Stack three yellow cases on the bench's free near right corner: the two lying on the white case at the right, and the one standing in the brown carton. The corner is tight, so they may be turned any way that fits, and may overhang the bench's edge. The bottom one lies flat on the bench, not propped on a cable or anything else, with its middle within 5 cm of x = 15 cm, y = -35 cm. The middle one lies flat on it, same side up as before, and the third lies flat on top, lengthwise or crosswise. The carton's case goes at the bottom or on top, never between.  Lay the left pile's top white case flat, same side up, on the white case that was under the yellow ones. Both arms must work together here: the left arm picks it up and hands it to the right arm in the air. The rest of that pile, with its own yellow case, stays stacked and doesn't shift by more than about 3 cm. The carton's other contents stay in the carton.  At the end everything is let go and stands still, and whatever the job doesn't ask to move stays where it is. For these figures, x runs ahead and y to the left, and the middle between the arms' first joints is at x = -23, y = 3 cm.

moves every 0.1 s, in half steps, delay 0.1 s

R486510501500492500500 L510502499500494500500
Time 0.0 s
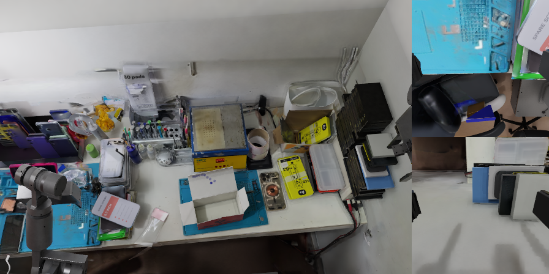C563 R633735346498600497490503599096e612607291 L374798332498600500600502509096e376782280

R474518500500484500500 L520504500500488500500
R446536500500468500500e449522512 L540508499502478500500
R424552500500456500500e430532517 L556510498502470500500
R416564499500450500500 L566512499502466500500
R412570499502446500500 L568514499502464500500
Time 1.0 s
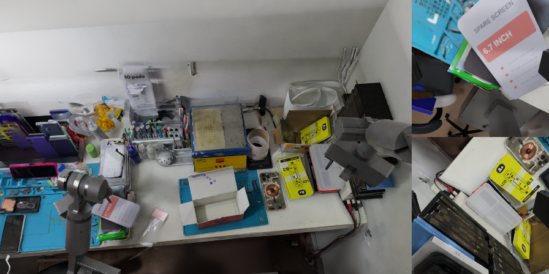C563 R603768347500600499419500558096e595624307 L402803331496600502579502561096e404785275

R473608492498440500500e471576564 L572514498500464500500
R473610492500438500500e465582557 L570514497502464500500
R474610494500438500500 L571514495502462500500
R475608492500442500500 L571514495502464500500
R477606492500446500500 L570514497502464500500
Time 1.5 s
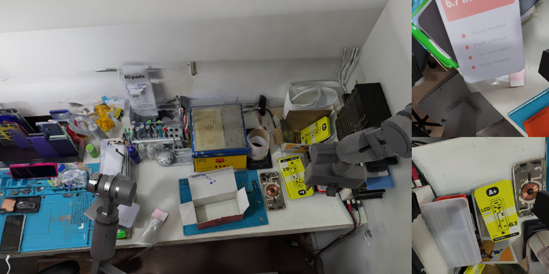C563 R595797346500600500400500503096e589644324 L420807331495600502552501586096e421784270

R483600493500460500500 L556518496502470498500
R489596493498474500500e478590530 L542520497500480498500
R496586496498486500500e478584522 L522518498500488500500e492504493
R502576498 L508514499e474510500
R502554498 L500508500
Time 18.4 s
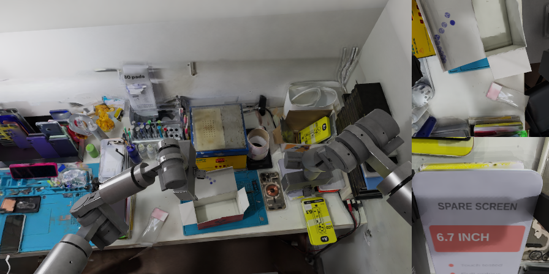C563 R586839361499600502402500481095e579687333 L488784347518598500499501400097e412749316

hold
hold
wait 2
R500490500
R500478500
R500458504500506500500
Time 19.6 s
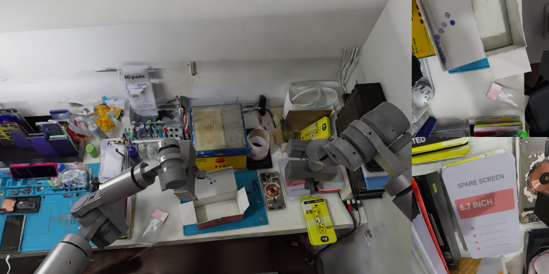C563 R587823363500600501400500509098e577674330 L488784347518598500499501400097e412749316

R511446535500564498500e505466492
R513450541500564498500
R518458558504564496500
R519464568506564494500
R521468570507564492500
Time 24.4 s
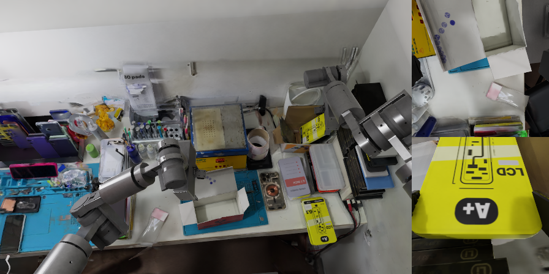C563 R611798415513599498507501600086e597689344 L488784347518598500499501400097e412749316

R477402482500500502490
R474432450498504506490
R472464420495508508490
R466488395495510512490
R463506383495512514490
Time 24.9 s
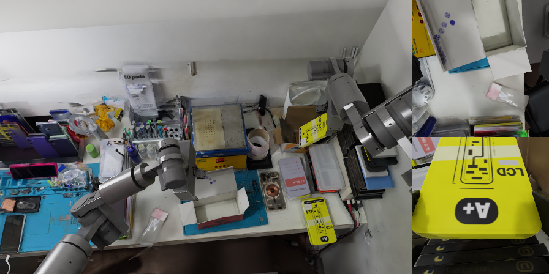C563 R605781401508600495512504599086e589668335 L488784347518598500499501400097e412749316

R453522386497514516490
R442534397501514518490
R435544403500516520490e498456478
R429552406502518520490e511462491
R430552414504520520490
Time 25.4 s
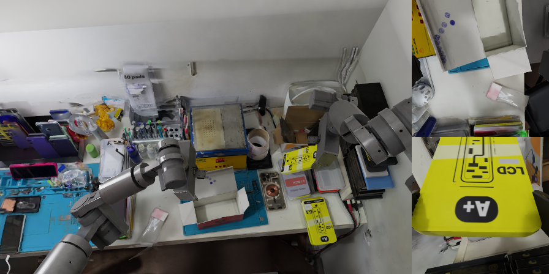C563 R590790373491599495525507597086e583655326 L488784347518598500499501400097e412749316

R438550419506522521490
R458546441513530519490
R473542460519538516490
R480532472515534513490
R493522481509526509490e548512534
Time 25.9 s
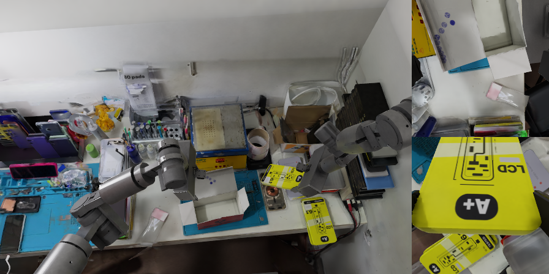C563 R578803357475596513549501587086e591652330 L488784347518598500499501400097e412749316

R499528488515536509490e401540460
R499538488525544510490
R499542492531550508490e347592426
R505544486533548513490e382608443
R510546475531544514490e413622457
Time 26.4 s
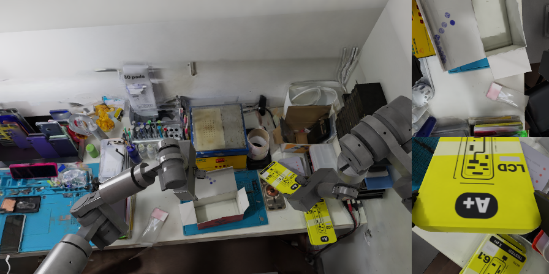C563 R576811354473588539577495563086e576666325 L488784347518598500499501400097e412749316

R521548458531536516490
R528548450532530523490
R537548441530526522490e509674513
R539548437529526520490e538674521
R551540436517522511490
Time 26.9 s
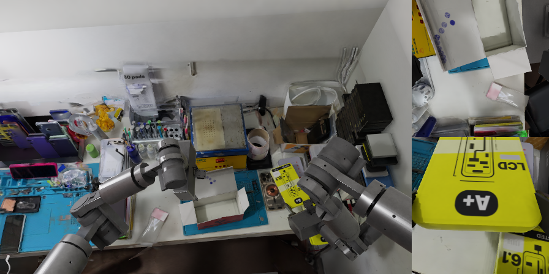C563 R581822344475564572594498534086e566705320 L488784347518598500499501400097e412749316

R553530432506514504490
R551520436502510502490e549584514
R553518436498508500490e560580523
R559518436498510498490
R555516436498508498490
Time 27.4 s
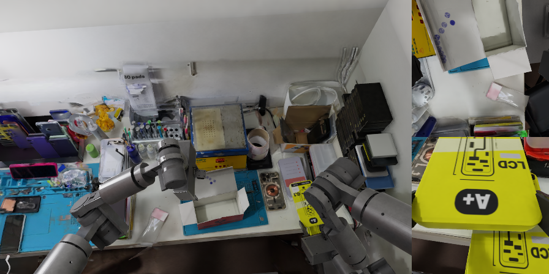C563 R595828327482559579597500523086e576733321 L488784347518598500499501400097e412749316

R547516443498508498490e546568496
R542518451498506498490e552564500
R530520470
R513520485
R504514494
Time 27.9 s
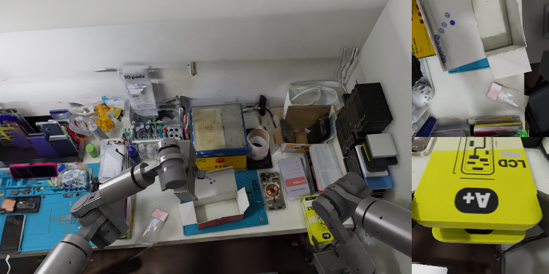C563 R605832315487560579598499518086e585748319 L488784347518598500499501400097e412749316

R502510498
R500504500e513506507
Re513504509
hold
hold
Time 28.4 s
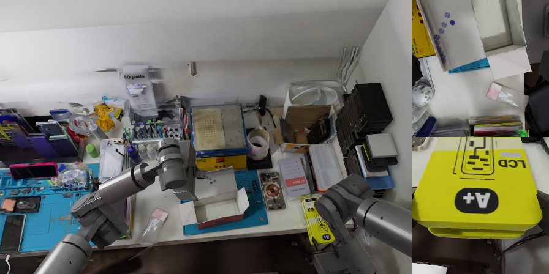C563 R605834315487560579598499518086e587750319 L488784347518598500499501400097e412749316

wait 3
R500502500498502500490
hold
R498500502496500500490
R498502500492500497490
R500500502494500498490
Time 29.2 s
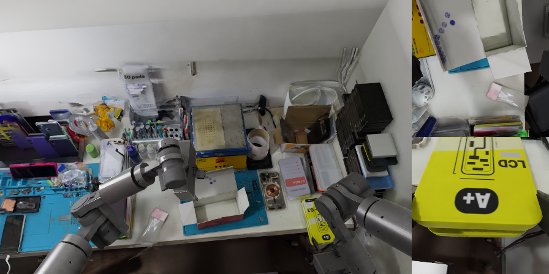C563 R605834314487562577598499517086e587749320 L488784347518598500499501400097e412749316

Re513494515
R500500500498500500514e513498511
R502502500498502500511
R500502500498502500507
hold
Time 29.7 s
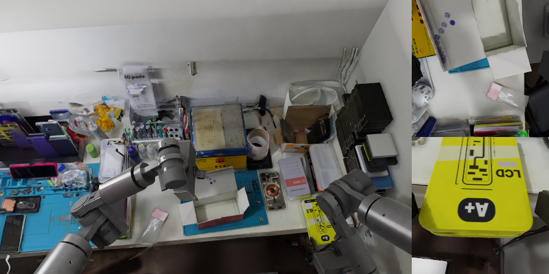C563 R605834315488564576598498517099e588747322 L488784347518598500499501400097e412749316

hold
hold
R500496494
R501494486
R504490472502500500500
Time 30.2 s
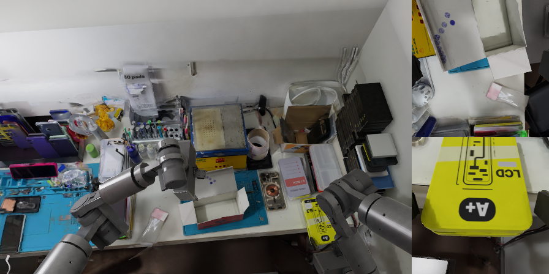C563 R605834314488565575599498517098e588748322 L488784347518598500499501400097e412749316

R505484460504500500500
R506484454
R508484454502500502500e518540477
R505488466e521534484
R506496478
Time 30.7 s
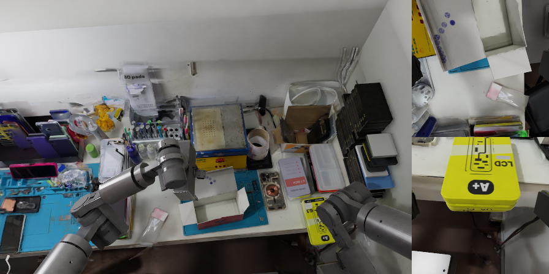C563 R606829304487562578598499517098e589755316 L488784347518598500499501400097e412749316

R503498490
hold
hold
hold
hold
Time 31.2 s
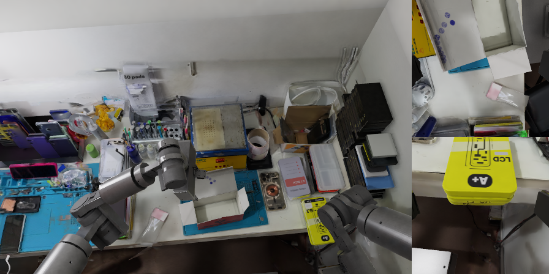C563 R607829302487562577598499518098e590758315 L488784347518598500499501400097e412749316

hold
hold
hold
hold
hold
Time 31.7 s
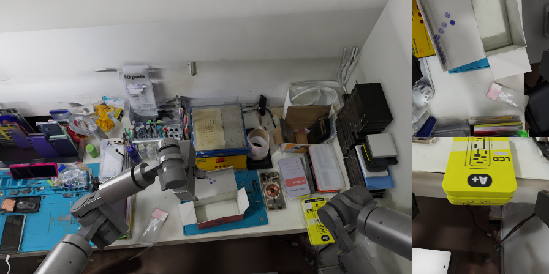C563 R607829302487562577598499517098e590758315 L488784347518598500499501400097e412749316

hold
hold
hold
hold
hold
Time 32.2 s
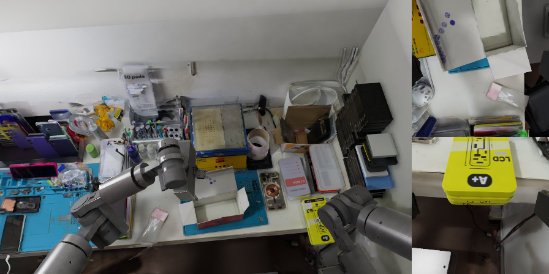C563 R607829302487562577598499517098e590758315 L488784347518598500499501400097e412749316

done
